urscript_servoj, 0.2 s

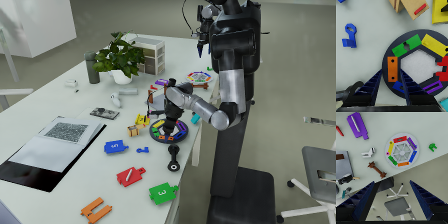R joints 30 -78 -36 -108 -86 88 -65, 198 -516 218, 7 1 -100, -42 -91 -4, 103. L joints 4 21 -22 -123 7 91 56, 255 199 19, 26 2 -97, 10 -100 0, 54. Camera -52 1177 834, 25 -80 -54, -96 -29 0
servoj([0.5312, -1.3529, -0.6333, -1.8808, -1.5029, 1.5398, -1.1346]) # right
rq_move(0) # right
servoj([0.0654, 0.3743, -0.3769, -2.1426, 0.1270, 1.5877, 0.9815]) # left
rq_move(122) # left

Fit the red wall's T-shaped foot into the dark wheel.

servoj([0.0706, 0.3760, -0.3760, -2.1464, 0.1273, 1.5863, 0.9824]) # left
rq_move(84) # left
